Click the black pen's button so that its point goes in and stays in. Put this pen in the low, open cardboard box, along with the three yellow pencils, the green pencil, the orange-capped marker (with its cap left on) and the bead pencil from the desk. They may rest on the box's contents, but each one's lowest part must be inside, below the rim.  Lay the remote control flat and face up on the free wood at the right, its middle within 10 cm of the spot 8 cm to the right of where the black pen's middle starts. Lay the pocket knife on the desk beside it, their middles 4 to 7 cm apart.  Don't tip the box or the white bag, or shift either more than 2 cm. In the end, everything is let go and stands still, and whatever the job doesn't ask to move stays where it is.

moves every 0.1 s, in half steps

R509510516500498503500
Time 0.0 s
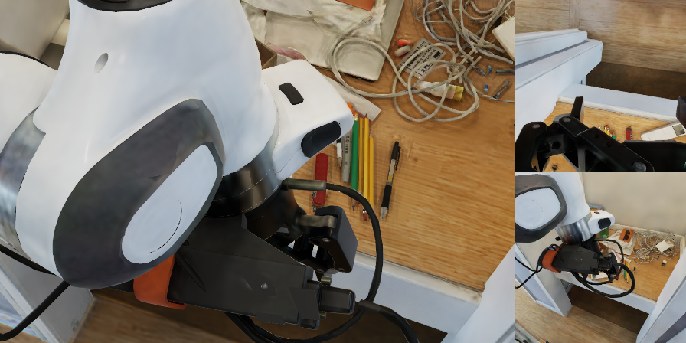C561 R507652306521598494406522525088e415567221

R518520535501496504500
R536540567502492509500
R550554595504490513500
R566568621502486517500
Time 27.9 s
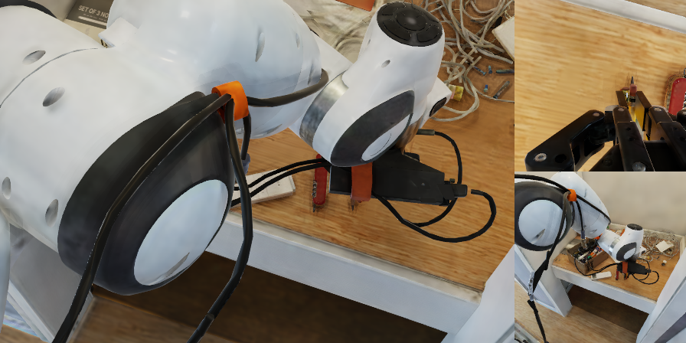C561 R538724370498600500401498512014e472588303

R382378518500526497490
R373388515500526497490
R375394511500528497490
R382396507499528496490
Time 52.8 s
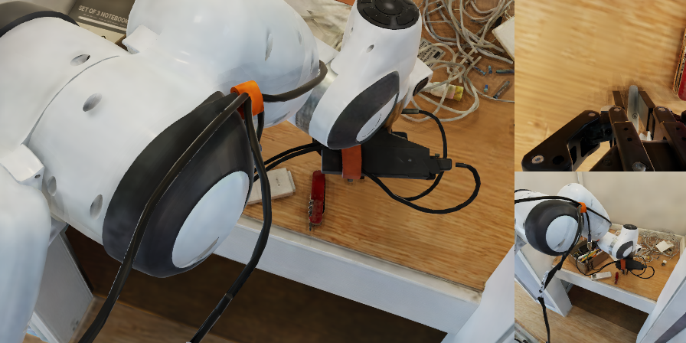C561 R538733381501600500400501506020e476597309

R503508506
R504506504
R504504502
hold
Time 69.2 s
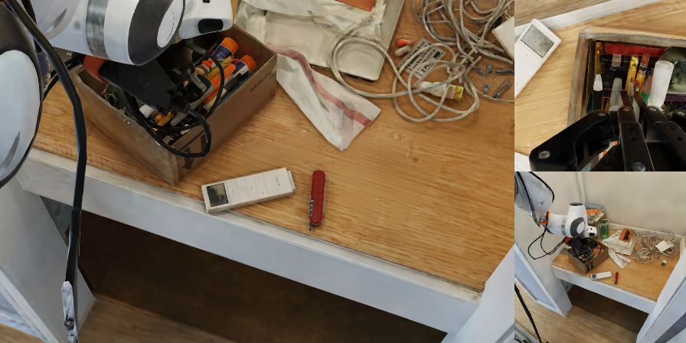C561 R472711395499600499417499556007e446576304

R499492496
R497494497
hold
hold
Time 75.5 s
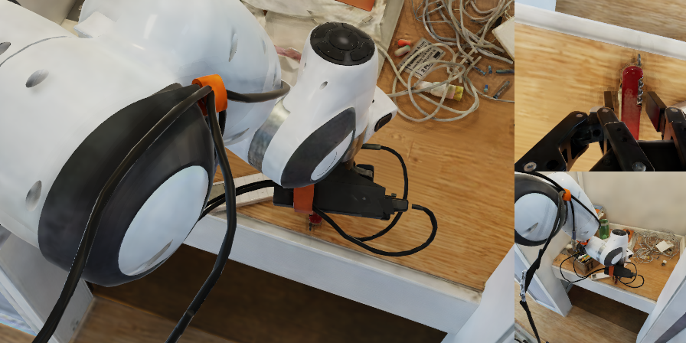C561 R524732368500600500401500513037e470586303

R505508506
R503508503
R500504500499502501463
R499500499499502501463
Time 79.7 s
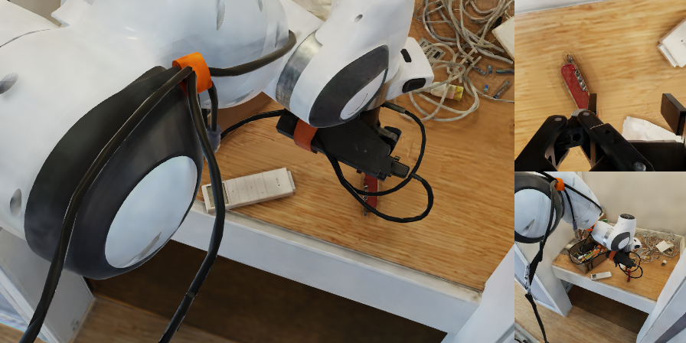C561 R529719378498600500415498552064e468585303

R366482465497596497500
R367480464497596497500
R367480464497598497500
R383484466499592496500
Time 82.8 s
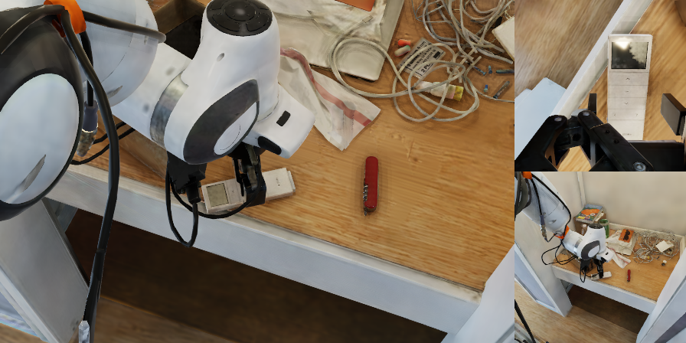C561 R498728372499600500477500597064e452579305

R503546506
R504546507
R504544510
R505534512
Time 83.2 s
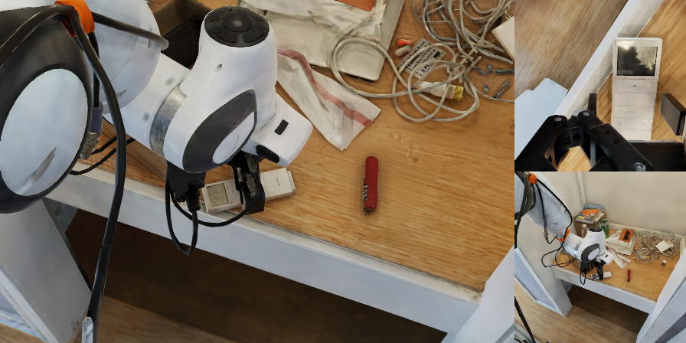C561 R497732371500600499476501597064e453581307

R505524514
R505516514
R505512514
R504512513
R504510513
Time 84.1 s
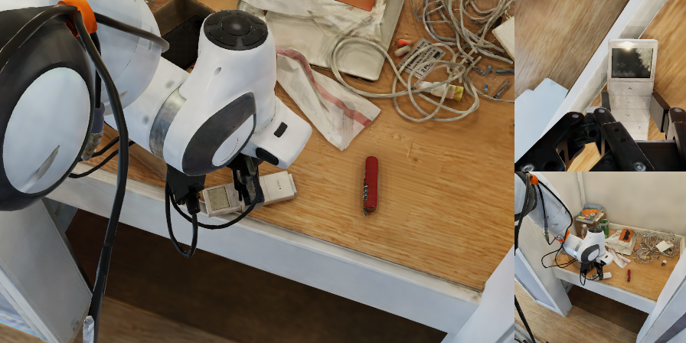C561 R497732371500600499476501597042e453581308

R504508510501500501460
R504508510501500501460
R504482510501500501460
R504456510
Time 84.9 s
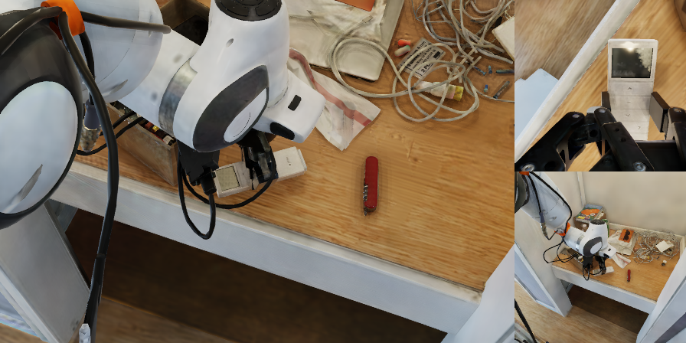C561 R503722375500600501467499594042e454578303

R628466481496426501490
R638490483496420501490
R639502493496418501490
R637510500496416501490
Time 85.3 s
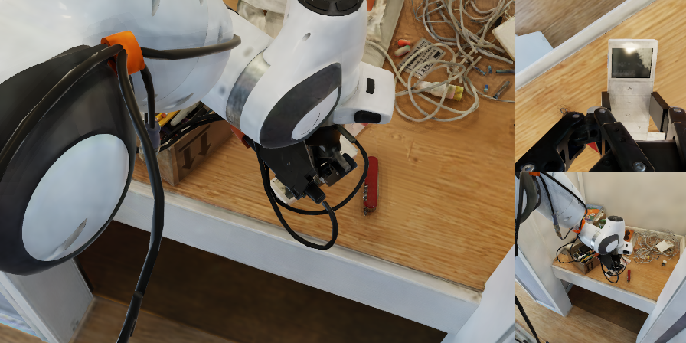C561 R523717372501600502435499576042e462579300

R637512505494416503490
R637514508494416503490
R640512508496416501490
R641512510496416501490
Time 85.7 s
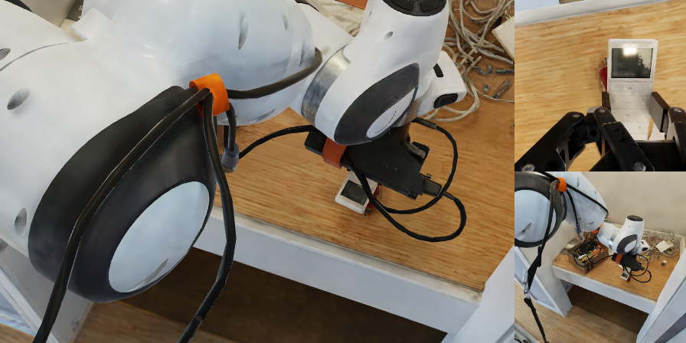C561 R543717371500600501410500544042e472586301

R619524509496428501490
R594538509496440501490
R560560510497460503490
R532576512497476503490
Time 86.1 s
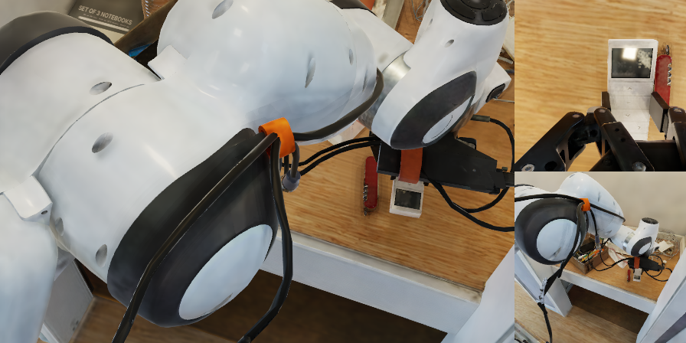C561 R556722371500600501402500519042e481594301

R515574511496486501490
R510568508497490500490
R511552509499492499490
R512542508499492499490
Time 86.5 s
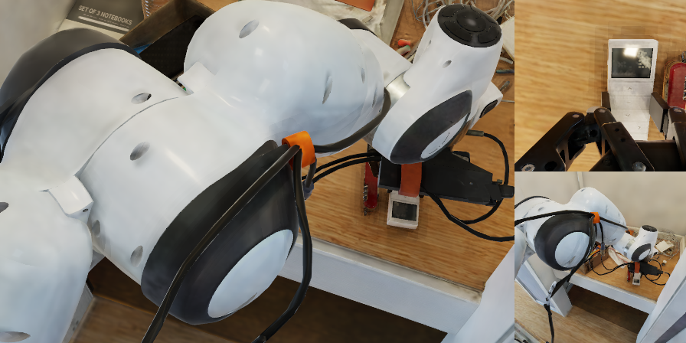C561 R556731372499600500401499517042e484600304

R512526505499494499490
R512516505500494497490
R512510505500494497490
R510508502500494497490
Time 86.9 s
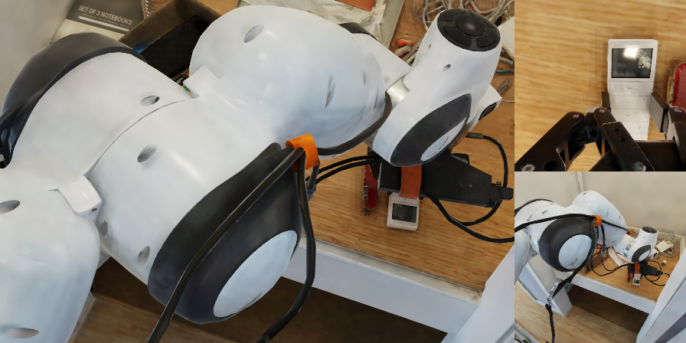C561 R556732372499600500401499517042e484602304

R510508502500494497490
R510508502500494497490
R507508502
R506508500
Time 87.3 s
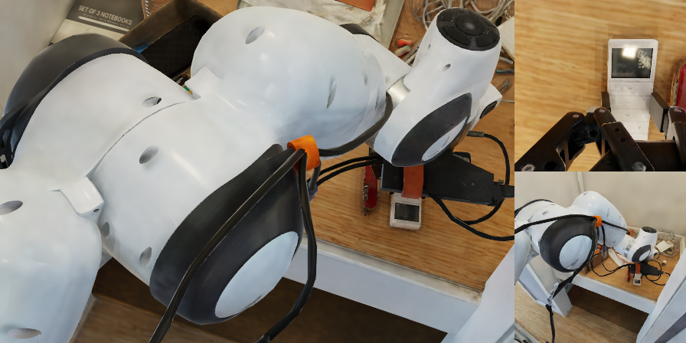C561 R557732372500600500401500515042e485602304

R503508500
R501508499
R500508500
R499506499499500501514
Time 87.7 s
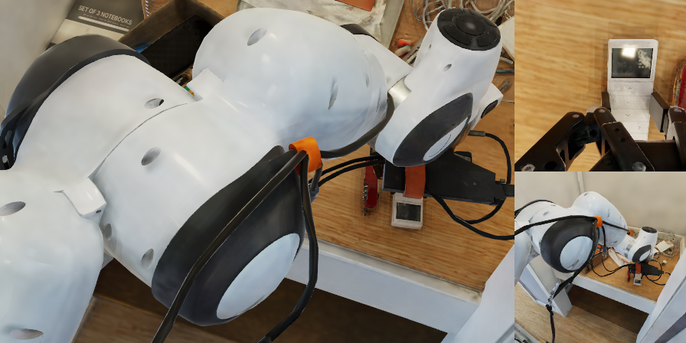C561 R558733372500600500401500514042e485602304

R499504499499500501513
R499504499499500501513
R499500499499500501507
R500468500
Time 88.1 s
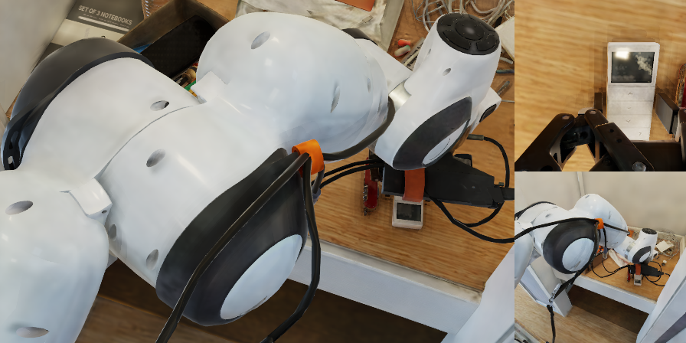C561 R558734372500600499401500514055e485603304

R500438503
R487398504500500500533
R470366500499500501533
R446348500497500503530
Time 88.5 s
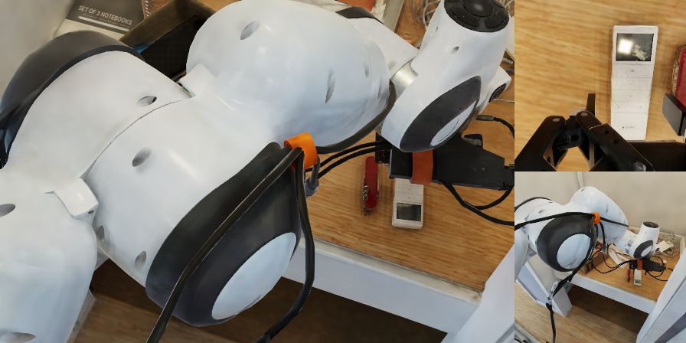C561 R559724375501600501401501513071e484599303

R425344498496502504521
R420370492496502504513
R423398486494504503500
R439438480494506503500
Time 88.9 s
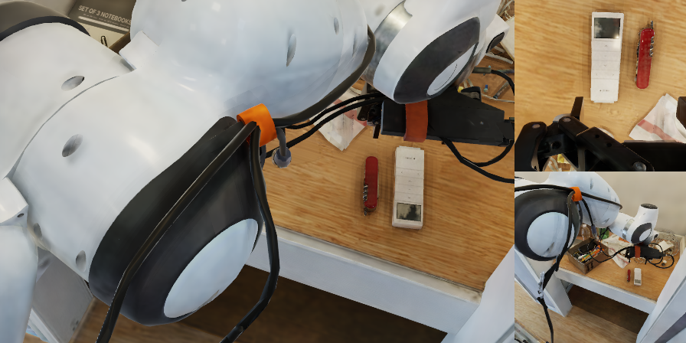C561 R553707379501600502401500511088e478589300

R455466474494506503500
R465482473494508503500
R472488474494508503500
R474486477494508503500
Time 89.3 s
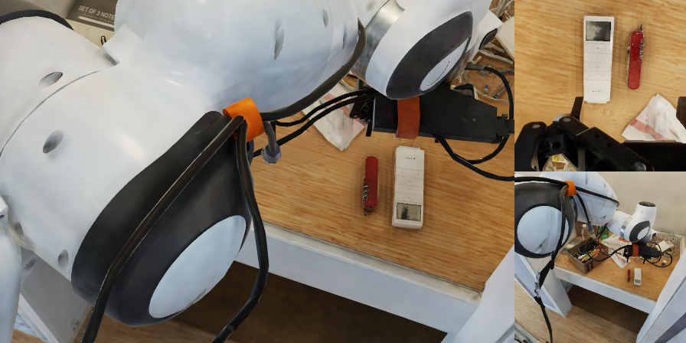C561 R551706378500600502401500511088e476587299

R477482480496506501500
R480482483496506501500
R485484487
R491490490
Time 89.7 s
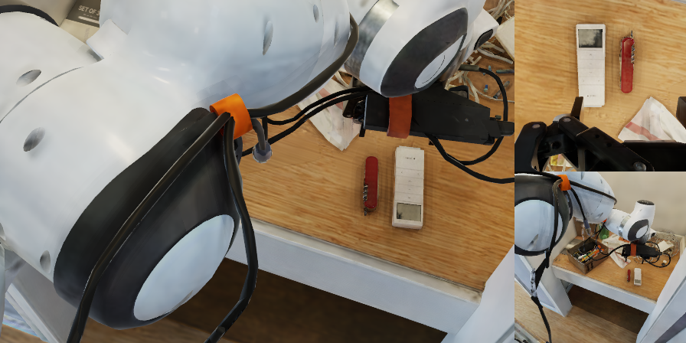C561 R548704376499600500401499514088e475585298

R497496494
hold
R504506502
R506506503
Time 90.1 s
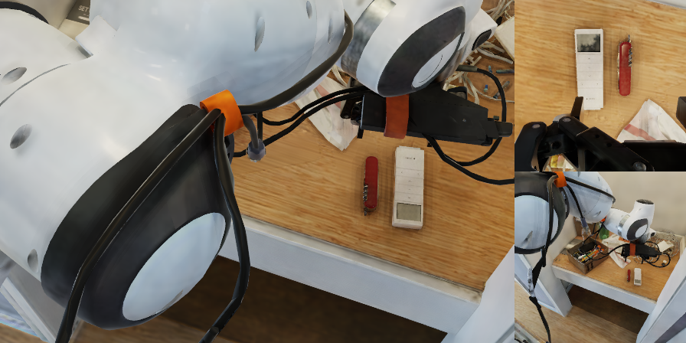C561 R548703375499600500401499515088e474584297

R504504504
R504504504
R504504504
R504504504
R504504504
R504504504
R504504504
R505502506
R505502506
R505500506
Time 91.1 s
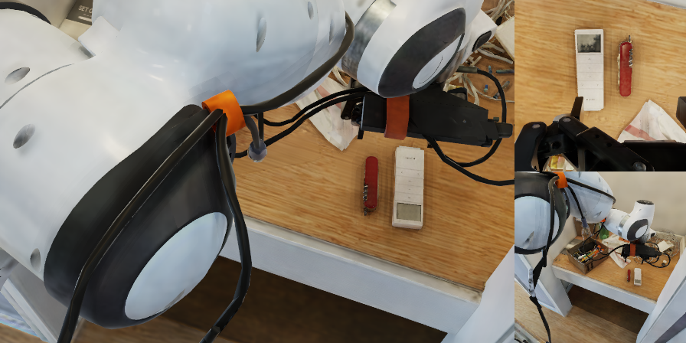C561 R548703375499600499401499515088e474584297

R504500504
hold
hold
hold
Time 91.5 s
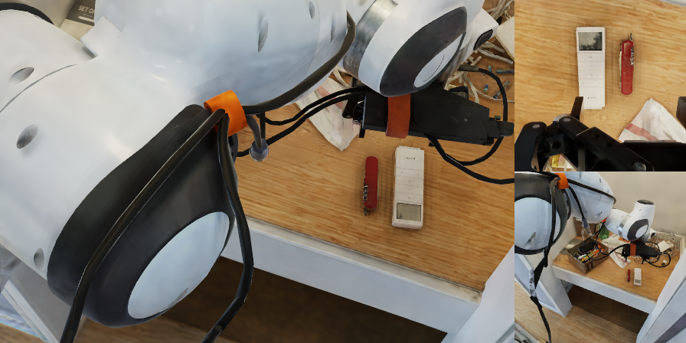C561 R548703375500600500401500515088e474585298

hold
hold
hold
hold
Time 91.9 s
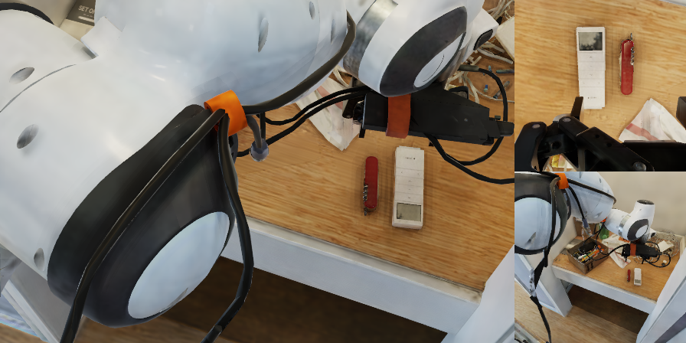C561 R548703375500600500401500515088e474585298

hold
hold
hold
hold
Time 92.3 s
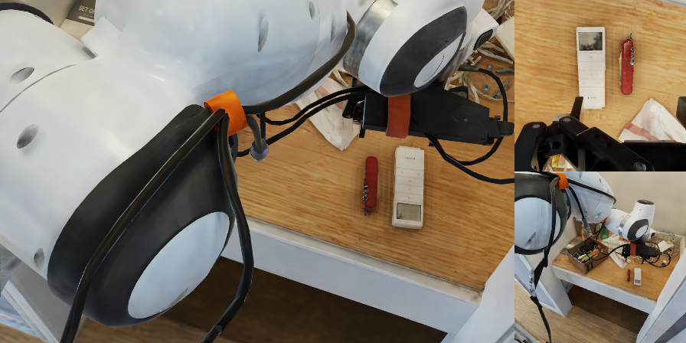C561 R548703375500600500401500515088e474585298

hold
hold
hold
hold
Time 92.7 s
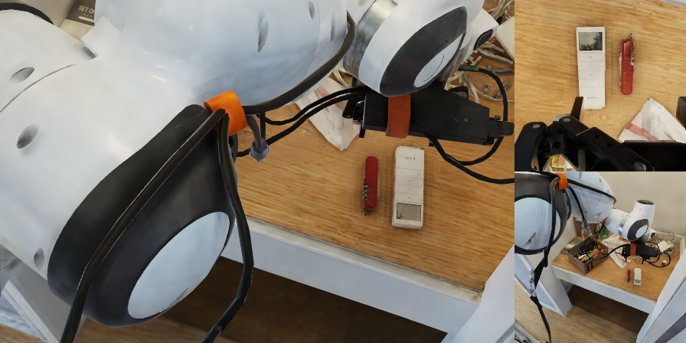C561 R548703375500600500401500515088e474585298

done
